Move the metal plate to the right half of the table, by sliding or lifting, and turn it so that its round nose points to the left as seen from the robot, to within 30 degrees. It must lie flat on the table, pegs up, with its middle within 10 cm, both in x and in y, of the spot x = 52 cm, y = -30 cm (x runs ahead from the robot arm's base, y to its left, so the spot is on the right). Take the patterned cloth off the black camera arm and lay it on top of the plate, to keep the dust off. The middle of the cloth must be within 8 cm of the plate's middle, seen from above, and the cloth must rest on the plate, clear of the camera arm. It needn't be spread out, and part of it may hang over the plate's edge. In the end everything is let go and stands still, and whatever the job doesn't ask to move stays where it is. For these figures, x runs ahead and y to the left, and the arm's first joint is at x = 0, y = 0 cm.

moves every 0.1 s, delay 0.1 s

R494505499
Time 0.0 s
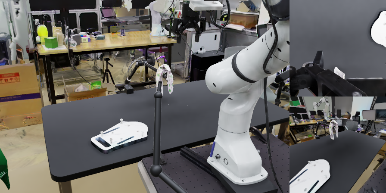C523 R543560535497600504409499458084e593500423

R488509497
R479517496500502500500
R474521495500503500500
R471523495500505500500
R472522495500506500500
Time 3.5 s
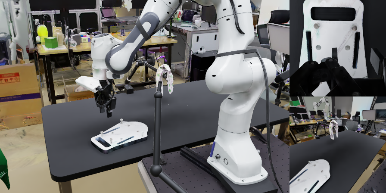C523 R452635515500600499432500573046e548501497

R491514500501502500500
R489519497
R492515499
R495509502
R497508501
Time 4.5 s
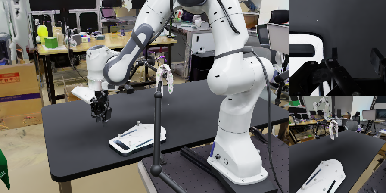C523 R448646514500600500433500575046e541509503

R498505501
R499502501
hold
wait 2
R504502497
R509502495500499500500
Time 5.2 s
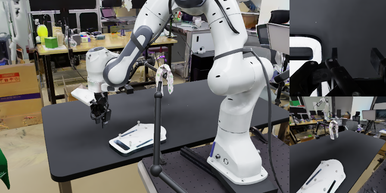C523 R448648514500600500434500575046e541509503

R519503489498496502500
R525502486497493503500
R530503483495490504500
R528502483495489504500
R527501483495489504500
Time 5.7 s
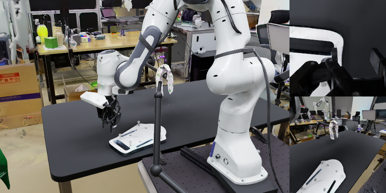C523 R458650507497600495425501566046e545506502

R528502483495488504500
R528502483495488504500
R527502485495490503500
R517501491497494502500
R513500491
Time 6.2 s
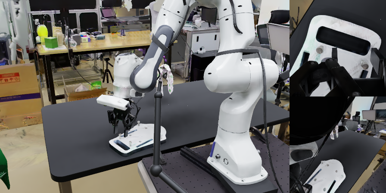C523 R471651500492599486413500550046e554502503

R512500491
R515501491500499500500
R512501494
R507500497499499501500
R506500497
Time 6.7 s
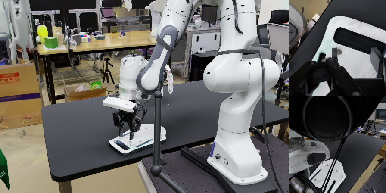C523 R477652496492599485412500548046e556501501

R507500497
R508500496
R507500496
R507500497
R506500497
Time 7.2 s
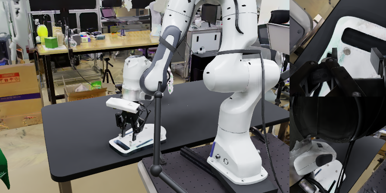C523 R480652494492598484412500548046e557500501

R504499499
hold
hold
hold
R501506500500500500495
R501511500500500500495
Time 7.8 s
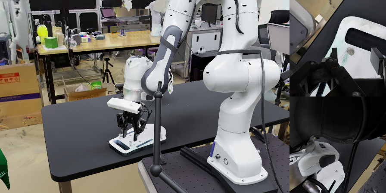C523 R481653494491598485412500548046e557500500

R500514499
R498508499
R499506501501500500493
R499506500501500500493
R500508499500500500495
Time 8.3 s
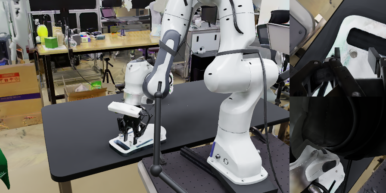C523 R481657493491598485412500548037e553502502

R499508500
R499509501
R499506500
R499503499500500500466
R499500501500500500466
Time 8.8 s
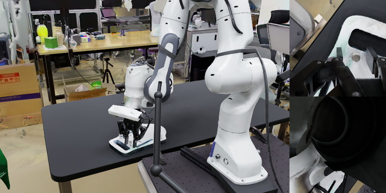C523 R481660493491598484412500548032e550504503

R500500501500500500469
R500500500500500499479
R500501500500500499487
R500501500500500500487
R500500500500500500487
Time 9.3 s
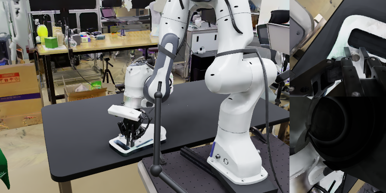C523 R481660493492598485412500548013e551503503

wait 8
R503493504
R506485507
R514482519501498500490
R520485528502497500490
R517491524501498500490
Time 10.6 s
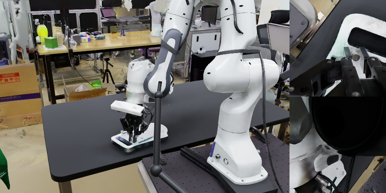C523 R485656498492598484411500546013e557501503

R516495522500497500490
R517497523500495500490
R521497529501495500490
R523498531501496501490
R522498527501495500490
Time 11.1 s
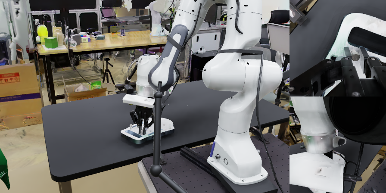C523 R495655511493598484408500540013e567500504

R522497525501493500490
R523497527501493500490
R524497528501492500490
R526498527500491500490
R526497524500490500490
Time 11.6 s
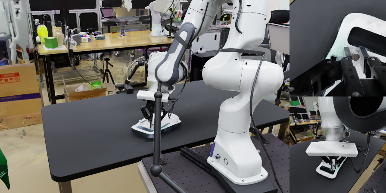C523 R510655524496598483403500526013e576499505

R526498524501489500490
R527498522501488500490
R527498521501487500490
R530497520500486500490
R531497519501486500490
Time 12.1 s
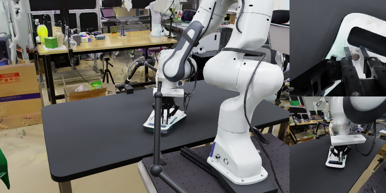C523 R525655534499598482400500503013e584499504

R531497517501485500490
R531498516501484500490
R532498514500484499490
R533497514501484499490
R533497515501484500490
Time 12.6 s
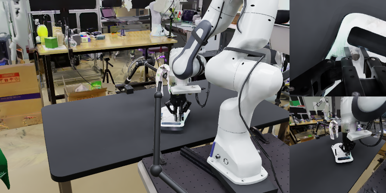C523 R540655540504598482403500477013e590499503

R534497514501484500490e511498492
R534498512500484500490
R534498512500484499490
R533498511500484499490
R533499511500484499490
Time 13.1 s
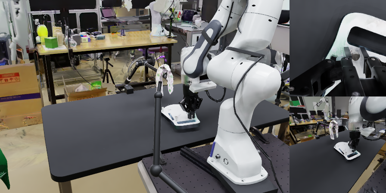C523 R557654547508598485414499449013e596498499

R534499511500485500490
R535499512500485500490
R535498513500485499490e504498494
R534498514501485499490e503499496
R532498515501485499490
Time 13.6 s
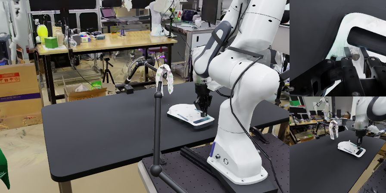C523 R574654552512599488432499427013e601498497

R533498516501485499490
R534499517500486500490
R533499518500486500490
R532498519500486499490
R531498520500487499490
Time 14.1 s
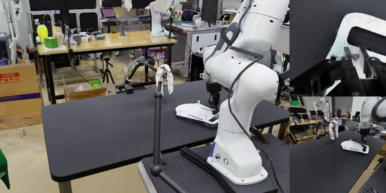C523 R591655560514599492454500411013e607500496

R530498521500487499490
R531498523500486499490e509506503
R530497524500486499490e508506504
R528497525500487499490
R526497527500487499490
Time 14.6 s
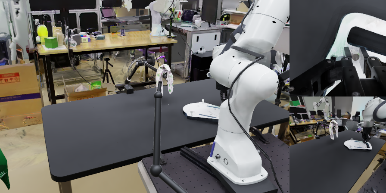C523 R606655570516599496478500403013e613504498

R527498528500487499490
R525497530500487499490
R523496531501486499490
R521496532501486500490
R521496532500487499490
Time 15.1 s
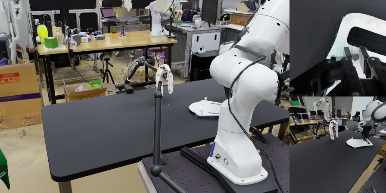C523 R617655584517599500503500400013e621511501

R519496534500487499490e507513511
R517496536500486499490
R514495537500486499490
R513495536500487500490
R512495537501487500490
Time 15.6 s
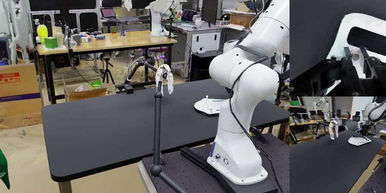C523 R626655601516599504528500404013e626519506

R510495537501487499490
R506494524500492499490
R504494522500493499490
R504493522500492500490
R505494525501492500490
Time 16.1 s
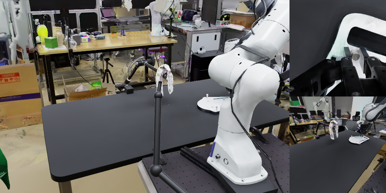C523 R629656614515599507545500411013e629526511

R504494517500496499490e496504507
R502493513500496499490e495500506
R501493513500496499490
R503493514501496500490
R503494512
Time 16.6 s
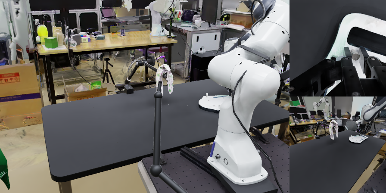C523 R630656621515599508553499415013e628530515

R502497508
R500499505
R500501504
R499501504
R499499503
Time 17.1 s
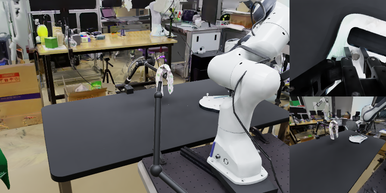C523 R631658622514599509553500415013e629532516

R498496503
R498495503
R498495503
R498495503
R499495502
R500496501
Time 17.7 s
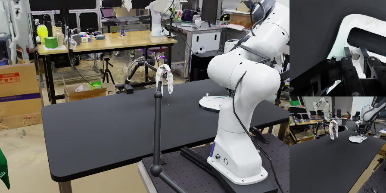C523 R631658623514599509554500416013e629533516

R500498500
R501499500
hold
R501503500
R500508500
R500508501500499500517
R500507501500499500517
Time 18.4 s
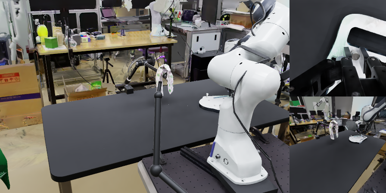C523 R631658623514599510553500416013e629533516

R499503500499499500517
R499505497499500500508
R499507496
R499506497
R499505499
